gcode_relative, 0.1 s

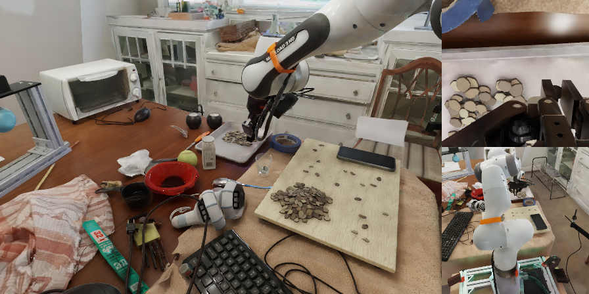R 717 -205 63, 16 -5 -99, 8 100 -4, 13. Camera 382 535 501, 46 -73 -51, -85 -53 0

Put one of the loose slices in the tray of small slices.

G91 G1 X2.0 Y0.1 Z-4.1 A0.0 B0.0 C0.0 S0.0
